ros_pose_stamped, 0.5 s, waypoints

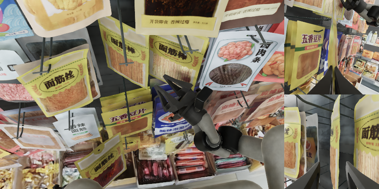R 345 -29 1134, 72 61 34, 65 -76 0, 37. L 186 227 895, 53 -81 25, -85 -49 20, 3. Camera 19 85 1689, 48 -9 -87, -18 -98 0
right_pose: {position: {x: 0.3455, y: -0.0285, z: 1.1338}, orientation: {x: -0.538, y: -0.197, z: -0.770, w: 0.282}}
right_gripper: {position: 0.0373}
left_pose: {position: {x: 0.1863, y: 0.2270, z: 0.8948}, orientation: {x: 0.564, y: -0.235, z: 0.653, w: 0.447}}
left_gripper: {position: 0.0025}

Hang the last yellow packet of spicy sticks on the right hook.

right_pose: {position: {x: 0.3966, y: 0.0094, z: 1.1380}, orientation: {x: -0.537, y: -0.182, z: -0.776, w: 0.274}}
right_gripper: {position: 0.0383}
left_gripper: {position: 0.0000}
